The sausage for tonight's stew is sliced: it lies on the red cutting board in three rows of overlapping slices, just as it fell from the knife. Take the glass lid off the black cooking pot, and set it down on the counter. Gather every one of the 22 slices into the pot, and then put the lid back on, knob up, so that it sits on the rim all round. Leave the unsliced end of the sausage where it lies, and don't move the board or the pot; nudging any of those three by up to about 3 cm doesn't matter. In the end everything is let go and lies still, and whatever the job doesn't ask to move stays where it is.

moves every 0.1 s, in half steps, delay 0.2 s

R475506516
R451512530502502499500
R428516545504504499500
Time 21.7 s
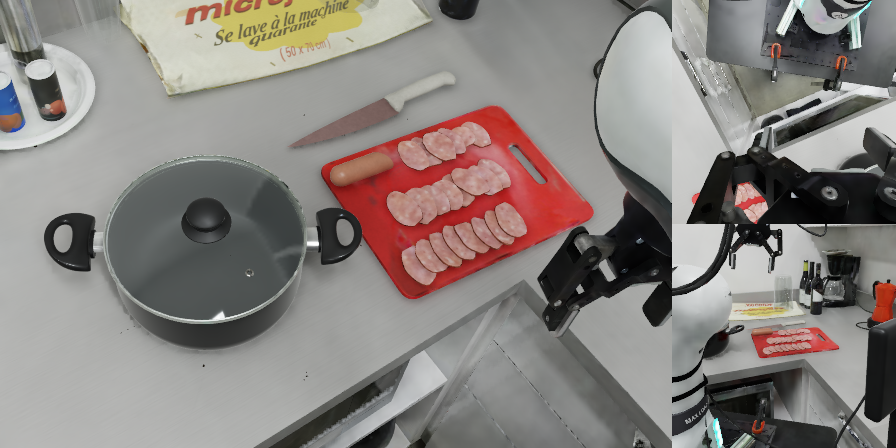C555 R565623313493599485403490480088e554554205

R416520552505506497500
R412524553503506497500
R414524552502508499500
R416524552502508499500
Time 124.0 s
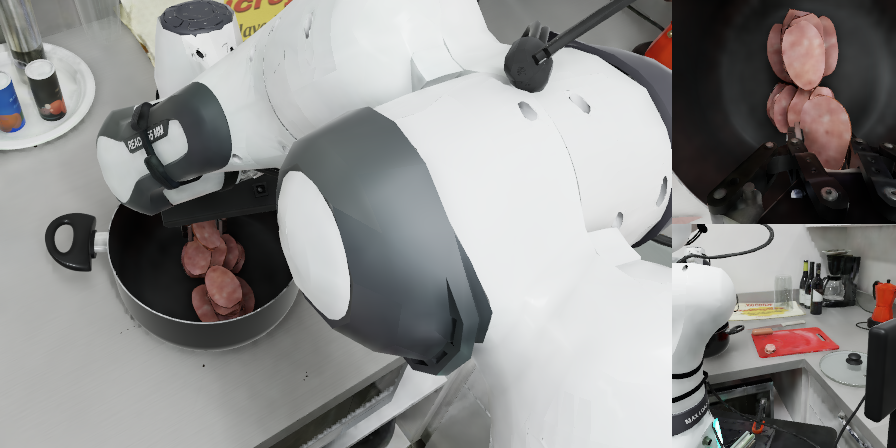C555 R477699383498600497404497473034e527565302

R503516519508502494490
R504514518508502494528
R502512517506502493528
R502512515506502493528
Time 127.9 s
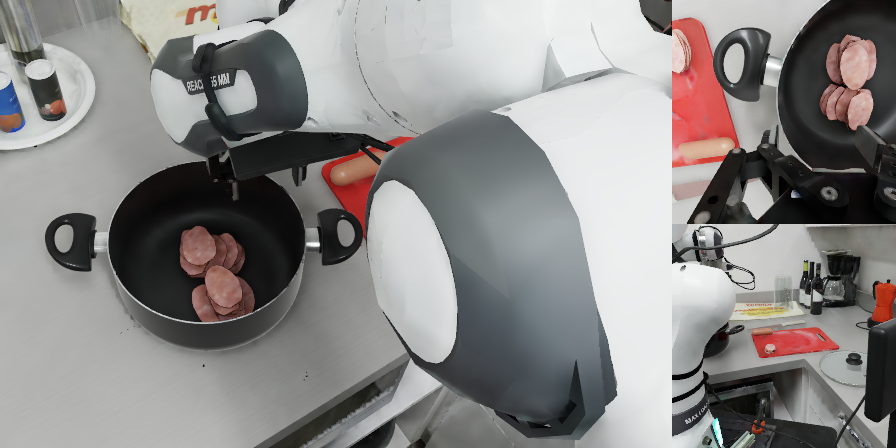C555 R499678385503600499406503467076e536553290

R585498498504486507500
R585498500504486507500
R585498498504486507500
R587498500504486507500
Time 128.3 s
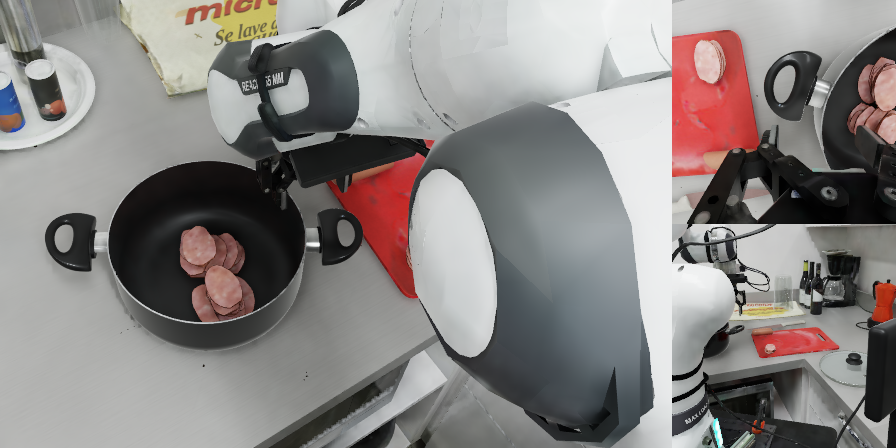C555 R513679384504600498408502462076e540551288

R585498500506488508500
R582510501506488508500
R582520501506488508500
R578528502504490507500
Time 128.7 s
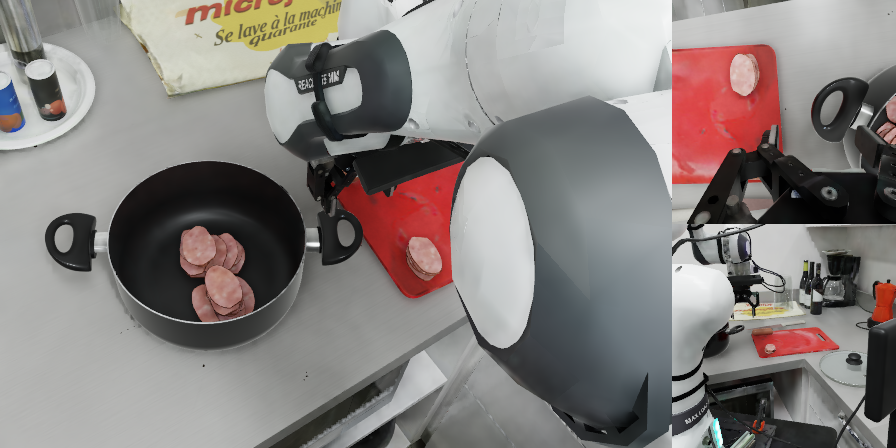C555 R526679384503600497410502457076e544550287

R569542504504492507500
R562556508504494507500
R555568512505496505500
R535556515505498505500
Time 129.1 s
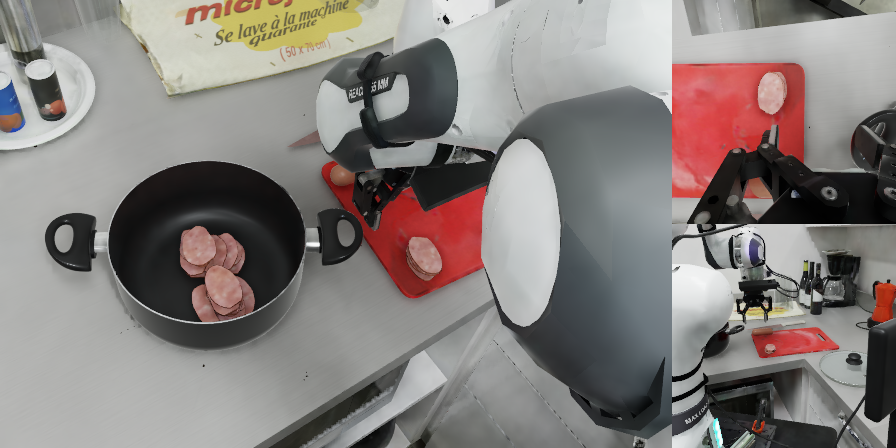C555 R540683382502600497412501453076e547550287

R528556518505498505500
R524550519507498506500
R524548519507498506500
R522540518505498503500
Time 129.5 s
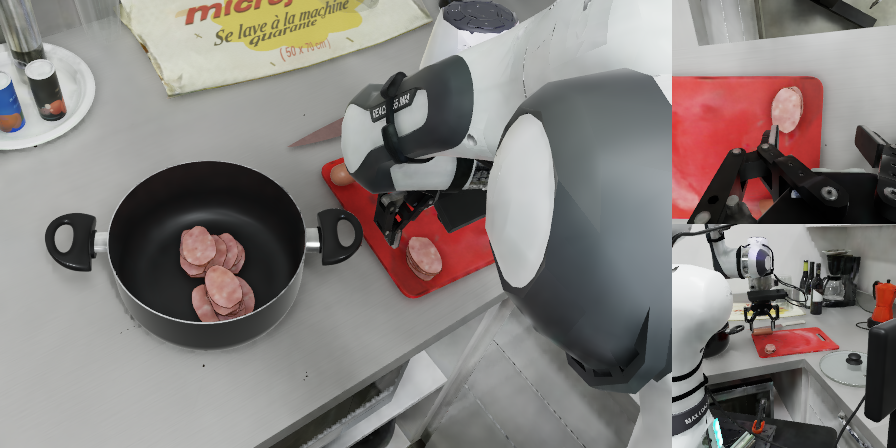C555 R547690381502600497412500452076e549552290

R520536518505498503500
R516532519505498503500
R513528520505498503500
R513528520505498503500
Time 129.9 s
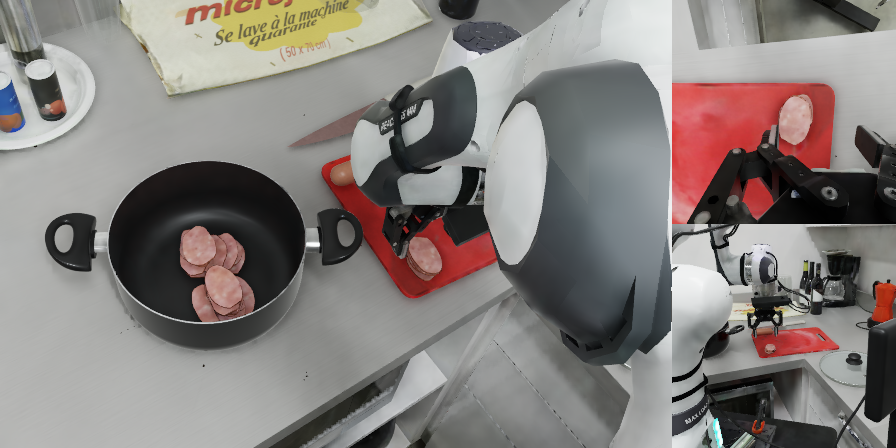C555 R550696381502600497412500452076e550554294

R513526520505498503500
R513526520507498504500
R513524522507498504500
R511520521505500503500
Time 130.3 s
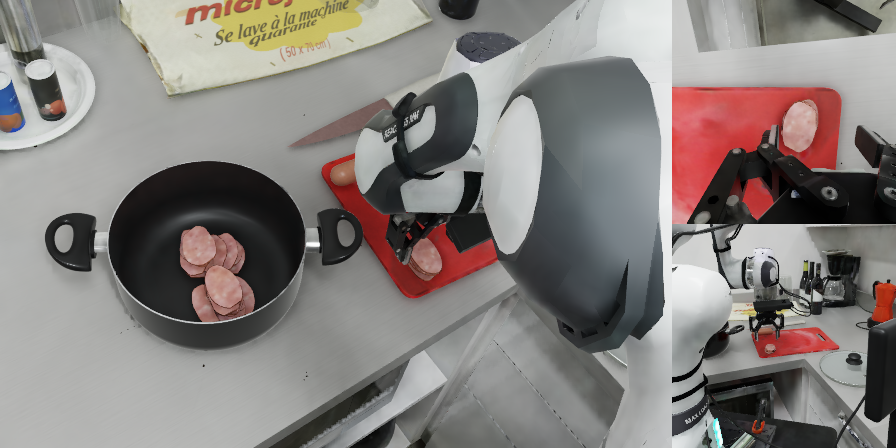C555 R552699381502600497412500452076e550555296

R508516519505500503500
R505510520505500503500
R503508521505498503500
R503508521505498503500
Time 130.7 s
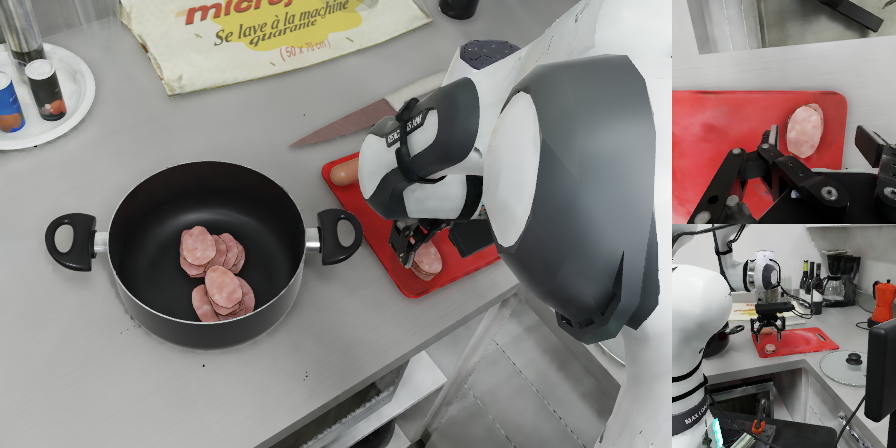C555 R553701381502600497412500452076e550556297

R503508521505498503500
R503508519
R504506516
R502504509
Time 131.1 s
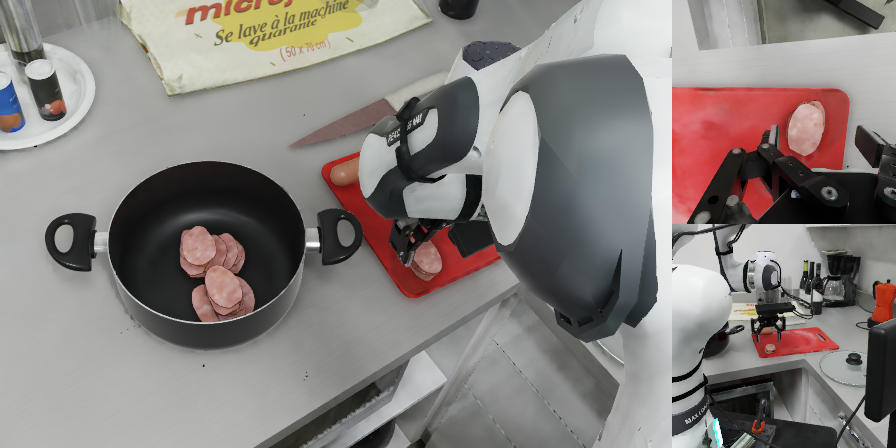C555 R553701382501600499412500452076e550557297

R501500504
hold
hold
hold
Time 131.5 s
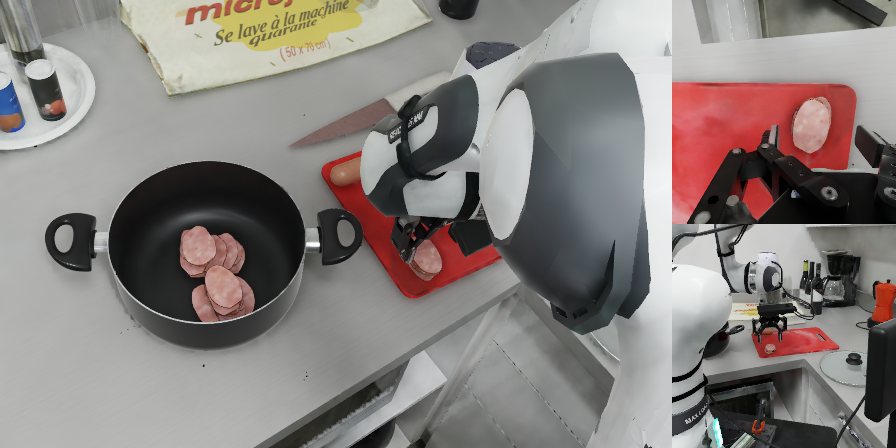C555 R553702383500600500413500451076e551558299

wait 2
R499508502500510500500
R500516506500520500500
R500534506500520500500
R500544508500514500500
R498544506501510498500
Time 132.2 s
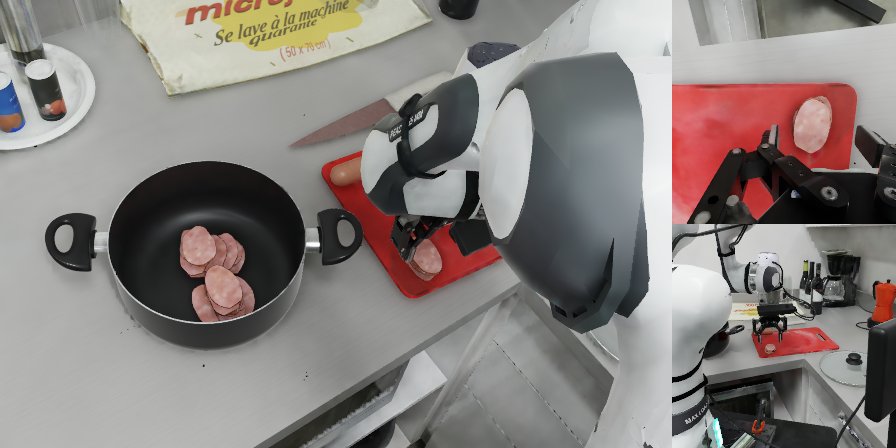C555 R554703384500600500412499453076e551558299

R497540505501508498500
R497534505501506498500
R496524507
R496518507
